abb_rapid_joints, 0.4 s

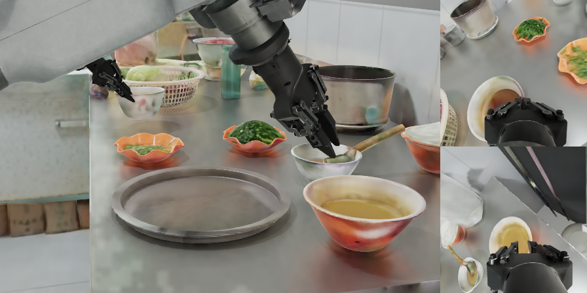R joints 139 -41 -156 100 131 -30 70, 593 -357 193, 61 12 -79, -53 -67 -51, 23. L joints 113 -32 -60 -115 -25 28 18, 379 430 95, 68 -11 -73, -47 -83 -31, 5. Camera 287 -1006 413, 21 93 -30, 97 -22 1
T_ROB_R: MoveAbsJ [139.0,-40.7,-155.7,99.6,130.5,-29.6,70.5], vmax, fine, tool0;
T_ROB_R: g_MoveTo 22.6;
T_ROB_L: MoveAbsJ [113.3,-32.1,-60.0,-115.4,-24.9,27.6,17.7], vmax, fine, tool0;
T_ROB_L: g_MoveTo 4.6;

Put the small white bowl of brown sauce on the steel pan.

T_ROB_R: g_MoveTo 23.8;
T_ROB_L: MoveAbsJ [113.7,-29.2,-58.4,-118.5,-23.6,26.2,19.3], vmax, fine, tool0;
T_ROB_L: g_MoveTo 0.0;
